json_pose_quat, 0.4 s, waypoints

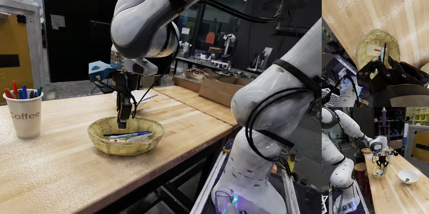R 380 98 73, -1 0 -100, 73 -68 -1, 33. Camera 56 514 350, 40 -84 -37, -86 -48 16
{"arm": {"position": [0.380, 0.098, 0.073], "rotation": [0.004, -0.916, -0.401, 0.004], "gripper": 0.033}}

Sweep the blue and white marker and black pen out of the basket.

{"arm": {"position": [0.379, 0.095, 0.030], "rotation": [0.001, -0.915, -0.402, 0.002], "gripper": 0.034}}
